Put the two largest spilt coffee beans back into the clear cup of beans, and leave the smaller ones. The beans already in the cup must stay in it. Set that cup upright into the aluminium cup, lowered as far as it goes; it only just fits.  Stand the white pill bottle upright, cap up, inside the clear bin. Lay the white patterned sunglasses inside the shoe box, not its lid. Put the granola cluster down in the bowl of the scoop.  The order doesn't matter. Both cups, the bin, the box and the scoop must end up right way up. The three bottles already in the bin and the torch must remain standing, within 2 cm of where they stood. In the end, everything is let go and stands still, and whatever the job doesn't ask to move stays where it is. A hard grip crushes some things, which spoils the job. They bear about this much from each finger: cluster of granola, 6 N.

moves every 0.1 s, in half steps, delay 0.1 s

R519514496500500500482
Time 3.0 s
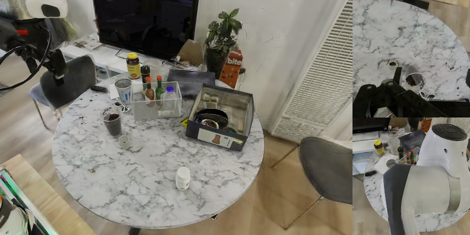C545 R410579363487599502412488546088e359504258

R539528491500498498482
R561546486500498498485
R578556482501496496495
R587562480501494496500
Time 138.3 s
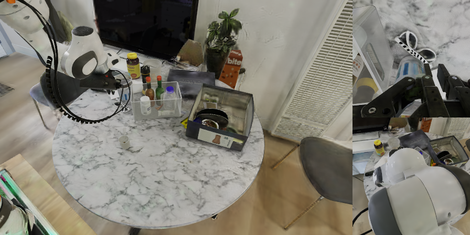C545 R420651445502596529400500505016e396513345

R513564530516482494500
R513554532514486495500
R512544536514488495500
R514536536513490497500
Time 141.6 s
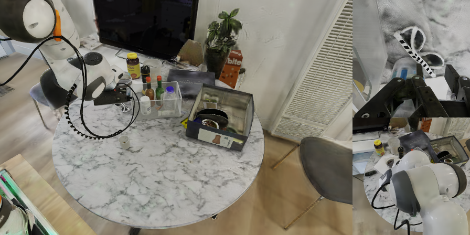C545 R421669452499591542401505489041e410529355

R502556527499500498540
R503556530499500498533
R505554532500500498524
R506544528500500498515
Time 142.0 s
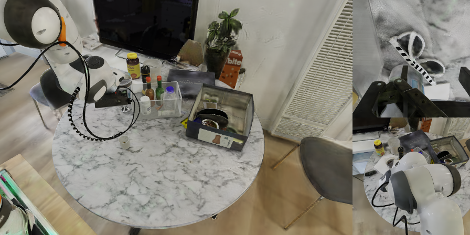C545 R421674453499591540401504488077e410533358

R508538525501500496506
R507532522
R505530522
R504526519
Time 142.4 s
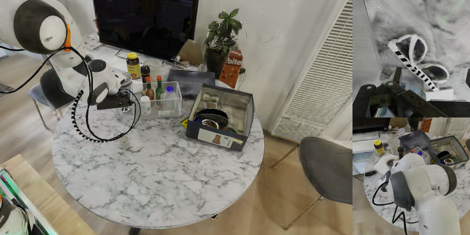C545 R421679455499591540401504488088e410537360

R505526520
R506528518
R506526516
R505522514
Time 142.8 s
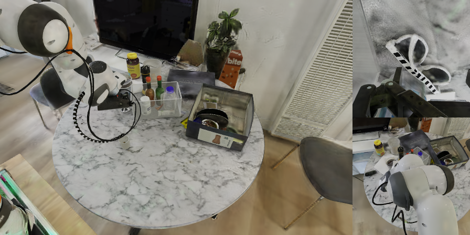C545 R421681456499591540401504488088e410539361

R505518514
R505514512
R505512512
R504512509
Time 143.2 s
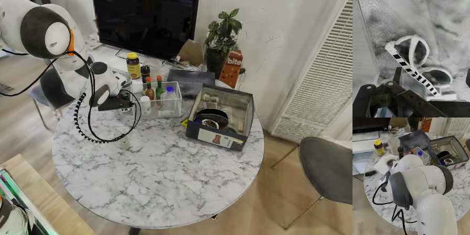C545 R421682457499591541401504488088e410541362

R504512509
R502510507
R501508504
R501504502
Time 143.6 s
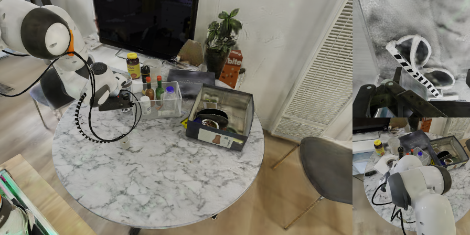C545 R422683458500591541401506488088e409542363

hold
hold
hold
hold
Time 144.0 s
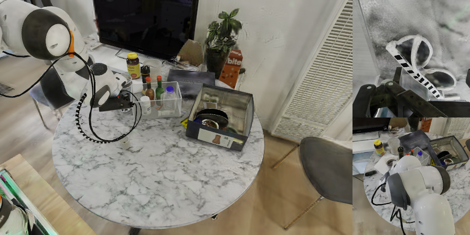C545 R422684458501591541401506488088e409542363

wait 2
R491498496
R483498492
R472498489
R461498482
R455498473
R453496464
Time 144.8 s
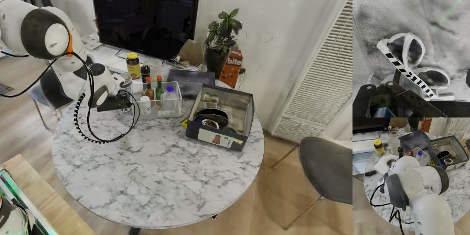C545 R418684458500591541401506488088e408542364

R458494453
R462490445
R467486443
R469486439
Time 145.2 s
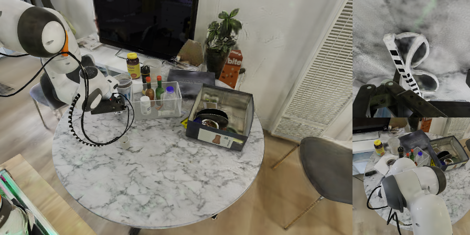C545 R412685455500591542401506488088e405542364

R470486443
R474486446
R483470459
R491454469496504501500
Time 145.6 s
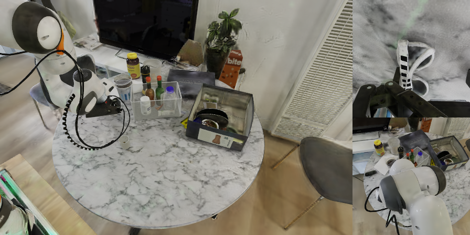C545 R408685450500591542401506488088e404539363

R511428480490512506500
R528410486484520508500
R544414488474526512500
R552422490470532513500
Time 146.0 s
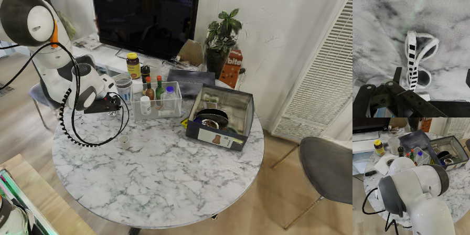C545 R411678449501592539400504493088e402534361

R533444492477524511500
R512468493486516507500
R494488490492508506500
R489500487495504505500
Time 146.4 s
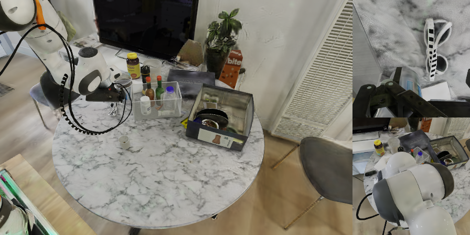C545 R417670450502595531400500504088e399526357

R489502487495502505500
R491502487495502505500
R492500490
R495496495
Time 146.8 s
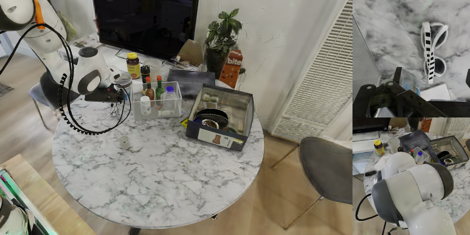C545 R416670449501596529400499506088e398526357

R497494497
R499494498
R500494498
R500496498
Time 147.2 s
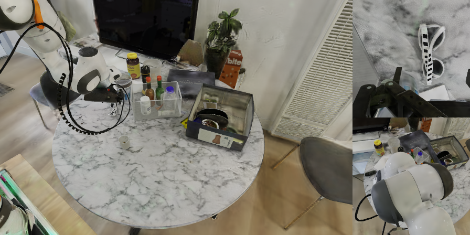C545 R416670448500596528400498507088e398526357

hold
hold
hold
hold
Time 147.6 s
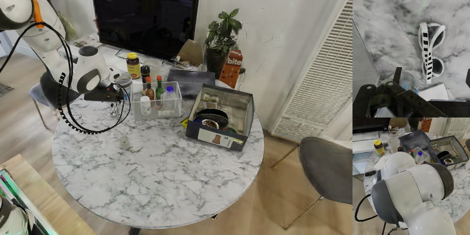C545 R416670449500596528400498506088e398526357

hold
hold
hold
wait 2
R502506507500490500460
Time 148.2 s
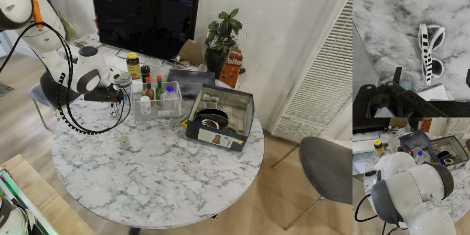C545 R416670448500596528400498506088e398526357

R503512511500480500460
R503528515500476500460
R504540519500478500460
R502548525500480500468
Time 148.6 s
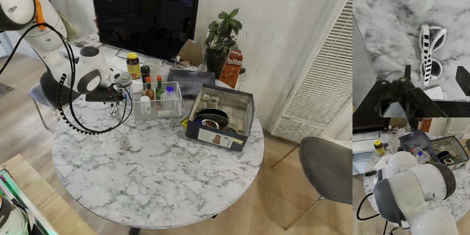C545 R416670448498596528400498498061e400526357

R502550527500484500478
R501548529502490500487
R501542529502494500500
R501538529
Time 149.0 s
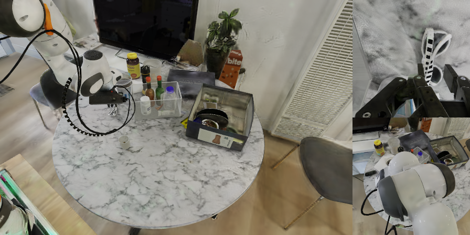C545 R416675448496596527400498491034e402529358

R502536527
R502536527
R504534528
R504528526
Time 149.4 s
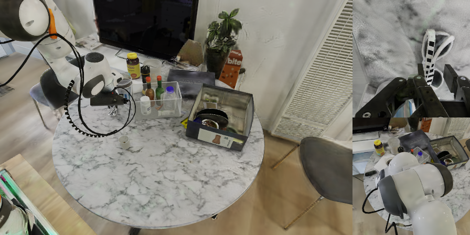C545 R416678449496596527400498491034e403532359

R503522523
R503518521
R503516521
R503516521
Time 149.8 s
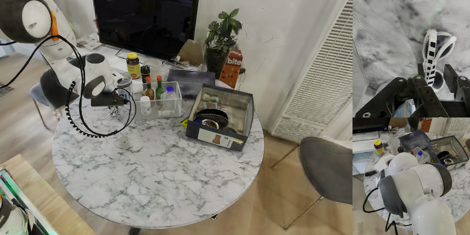C545 R416679450496596527400498491034e403533360

R504516519
R503514513
R502508509
R499502504
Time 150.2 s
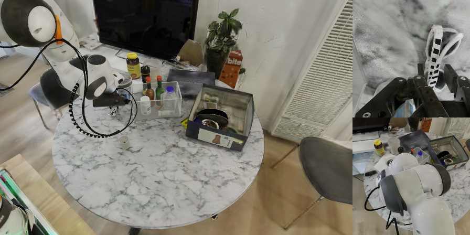C545 R416681452496596528401499489034e404535361

hold
R498494500
R499494498
R499496496
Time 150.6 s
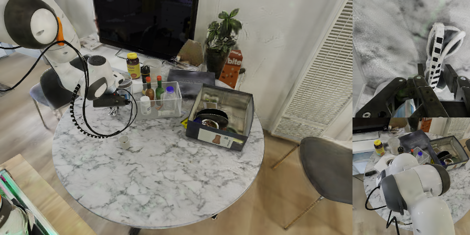C545 R416681453496596528401498490034e405536362

R499496496
R499496496
R499496496
R499496496
R499496496
R499496496500500500466
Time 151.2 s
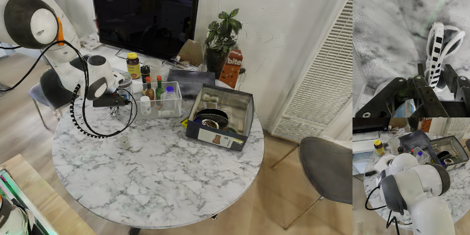C545 R416681453496596528401498490034e405536362

R499496496500500500466
R499496496500500500470
R499498494498500500479
R499498496498500500486
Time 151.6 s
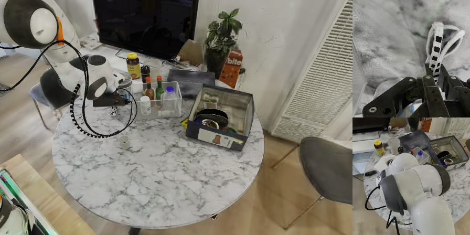C545 R416681453496596528401498490014e405536362

R499500496500500500486
R500500498500500500486
hold
hold
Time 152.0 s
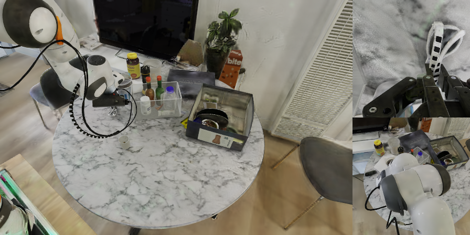C545 R416681452496596528401498490014e404535361

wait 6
R501478494
R503456486
R509416471499504498490
R515386456497506497490
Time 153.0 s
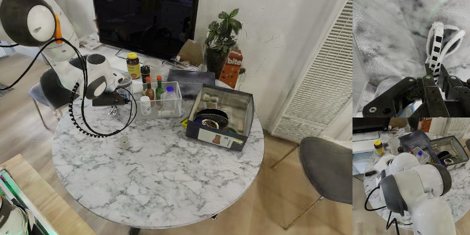C545 R416678452496596529400499490014e404533360

R527366439495508495490
R537358423493510494490
R555364410493512494490
R564374404491512494490
